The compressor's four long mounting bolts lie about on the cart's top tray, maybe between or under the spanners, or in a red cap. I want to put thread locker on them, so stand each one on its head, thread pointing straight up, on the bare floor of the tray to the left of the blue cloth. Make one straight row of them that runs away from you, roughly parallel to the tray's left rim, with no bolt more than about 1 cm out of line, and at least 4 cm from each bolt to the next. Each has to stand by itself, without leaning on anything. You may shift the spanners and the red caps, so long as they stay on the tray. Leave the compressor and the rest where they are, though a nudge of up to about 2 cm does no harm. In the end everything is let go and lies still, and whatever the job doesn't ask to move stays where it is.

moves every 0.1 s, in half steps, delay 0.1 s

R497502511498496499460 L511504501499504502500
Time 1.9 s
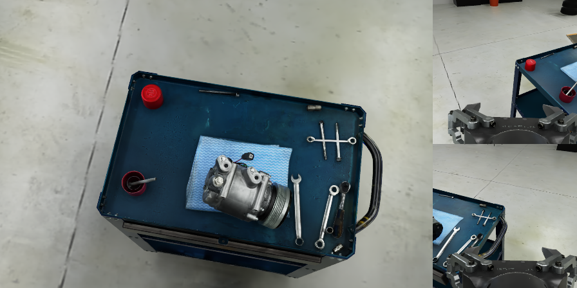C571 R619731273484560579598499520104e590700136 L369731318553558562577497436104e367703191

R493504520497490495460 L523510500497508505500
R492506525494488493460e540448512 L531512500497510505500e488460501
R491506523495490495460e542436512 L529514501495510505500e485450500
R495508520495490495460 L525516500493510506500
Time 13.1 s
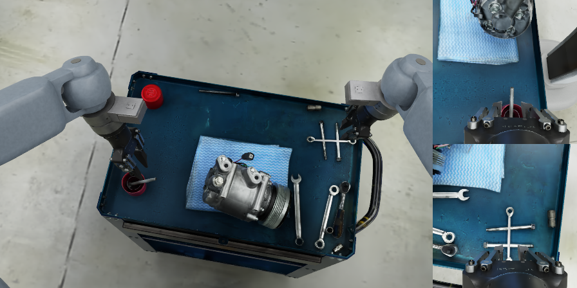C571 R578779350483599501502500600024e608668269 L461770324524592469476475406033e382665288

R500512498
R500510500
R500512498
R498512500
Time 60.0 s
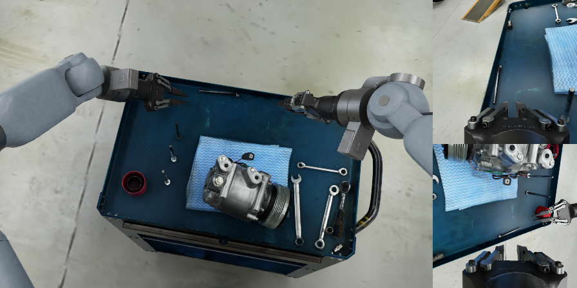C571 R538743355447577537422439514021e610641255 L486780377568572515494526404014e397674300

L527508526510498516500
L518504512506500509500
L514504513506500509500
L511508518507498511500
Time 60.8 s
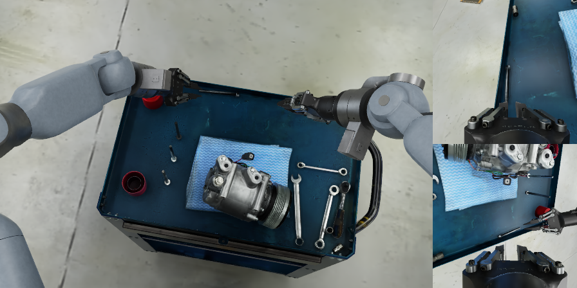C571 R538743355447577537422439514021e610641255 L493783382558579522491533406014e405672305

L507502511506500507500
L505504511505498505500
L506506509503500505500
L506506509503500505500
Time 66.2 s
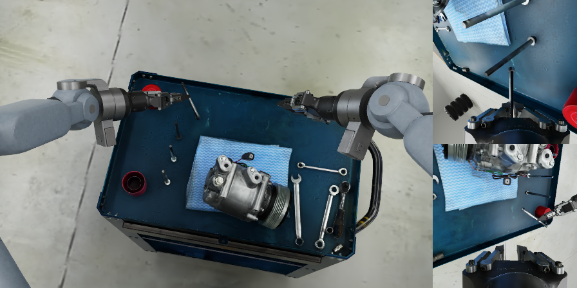C571 R538743355447577537422439514021e610641255 L486772375577553535436562545007e395664298

L486490495526524506495
L484488496528524505495
L487486497528524505495
L487486497528524505495
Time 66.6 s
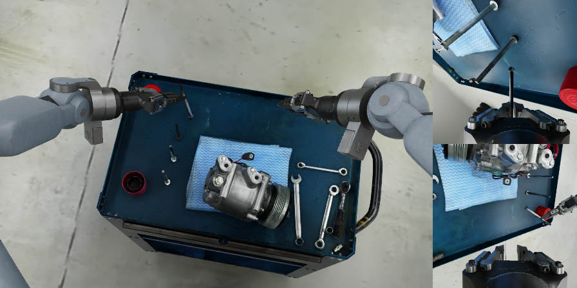C571 R538743355447577537422439514021e610641255 L483771372581550530445549568007e395664298

L487486497528524505495
L488488495528524505495
L490488494528524505495
L496492493526526506495
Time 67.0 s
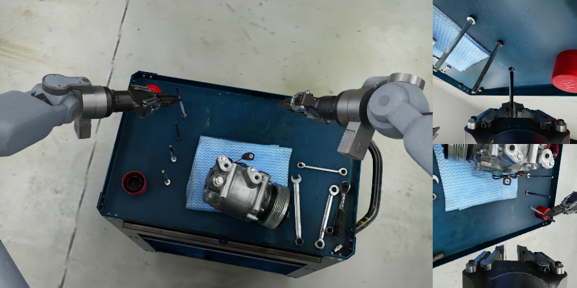C571 R538743355447577537422439514021e610641255 L481769370585547525458531585007e395664298

L500496492526526506495
L503502495526522506495
L503508495522518505495
L503508497517516504495e496518501
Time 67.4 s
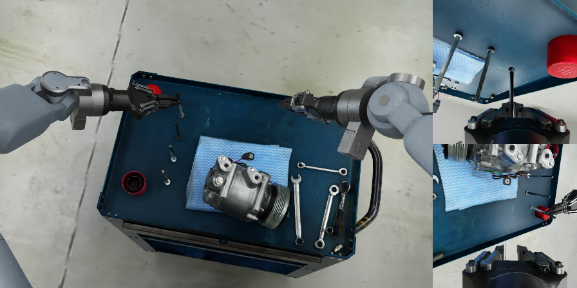C571 R538743355447577537422439514021e610641255 L481769368587547519473512595007e397665299

L502508500517516504495e494522500
L503506505519516501495
L503506505517514504495
L503502503511508501495
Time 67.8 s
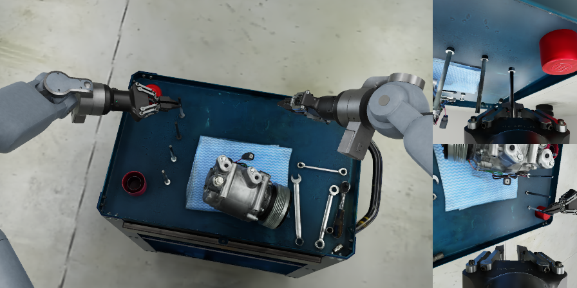C571 R538743355447577537422439514021e610641255 L482772367587547513485500599007e397668300

L501498504e488508495
Le488508493
L499496504
L499496504
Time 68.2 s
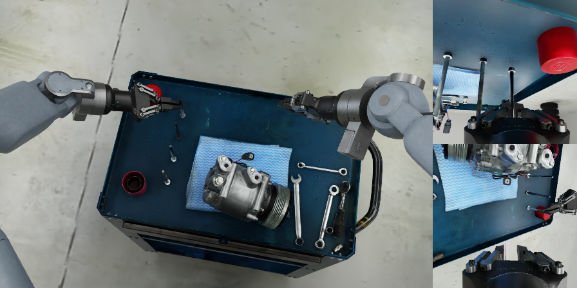C571 R538743355447577537422439514021e610641255 L482772367587547513486498599007e397669300

L499496504
L499496504
L499496504
L500496502
L500498502
hold
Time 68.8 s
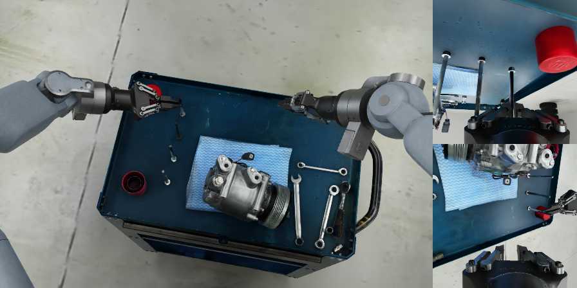C571 R538743355447577537422439514021e610641255 L482772367587547514486498599007e397669300

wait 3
L500506498498500500507
L500512498
L500514500
L502512500e483522492
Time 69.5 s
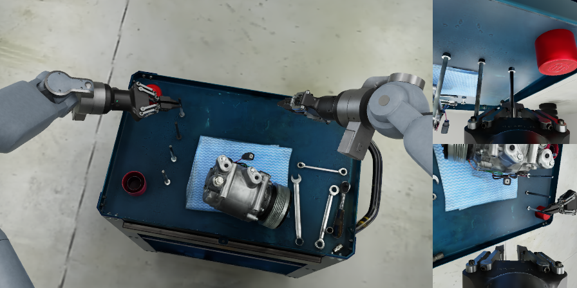C571 R538743355447577537422439514021e610641255 L481773367587547514485499599007e396671300

L504510499e479526489
L499506502
L500504500
hold
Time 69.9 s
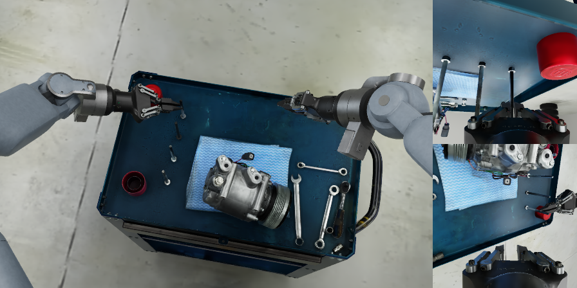C571 R538743355447577537422439514021e610641255 L482774367587547513486499599007e395673299

hold
hold
L500502500500500500520
L500502500500500500520
L498502500500500500514
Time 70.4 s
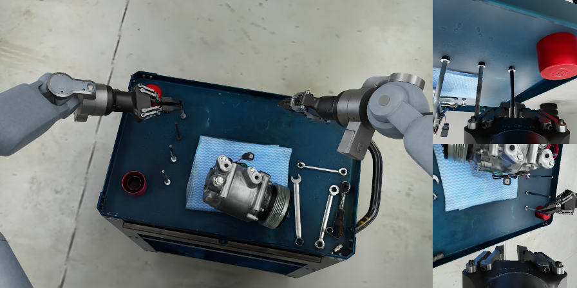C571 R538743355447577537422439514021e610641255 L482775367587547513486499599022e395674299

hold
hold
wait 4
L476482496
L452466492
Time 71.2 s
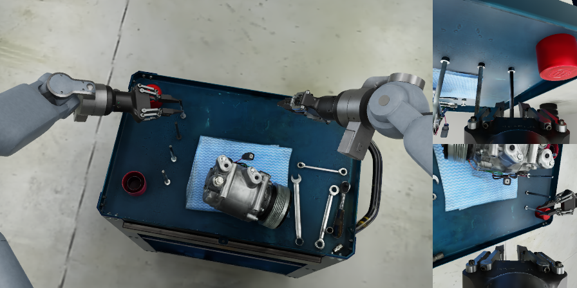C571 R538743355447577537422439514021e610641255 L481774366588547513486499599025e392673298

L441452496
L450448492e450482457
L459442494e451482455
L464436497
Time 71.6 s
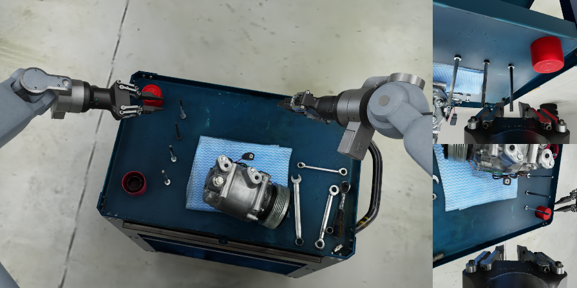C571 R538743355447577537422439514021e610641255 L468764365587547513485499599025e385669291

L483458498
L496486499
L503502495
hold
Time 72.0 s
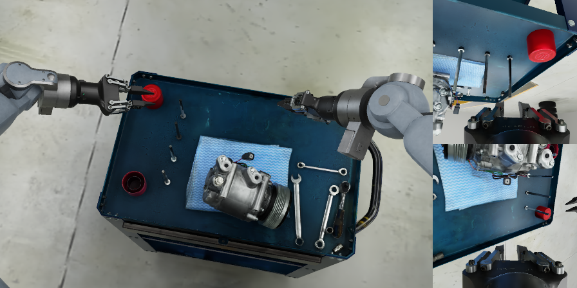C571 R538743355447577537422439514021e610641255 L466759365587546514486498599025e382667288

hold
hold
hold
hold
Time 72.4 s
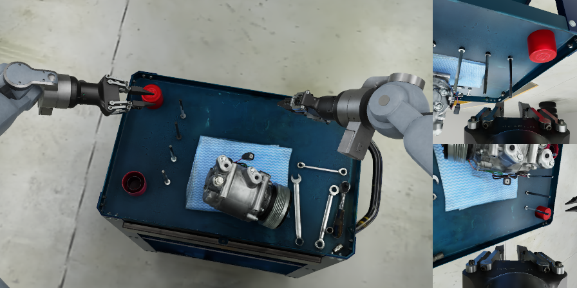C571 R538743355447577537422439514021e610641255 L466759365587547513486499599025e382667288

hold
hold
hold
hold
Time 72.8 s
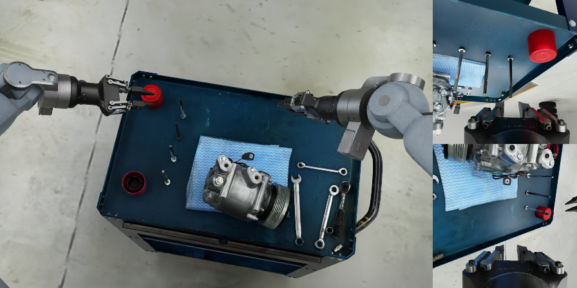C571 R538743355447577537422439514021e610641255 L466759365587547513486499599025e382667288

hold
hold
hold
hold
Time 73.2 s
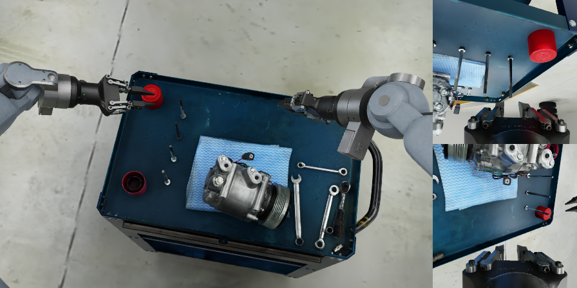C571 R538743355447577537422439514021e610641255 L467759365587547513486499599025e382667288

done
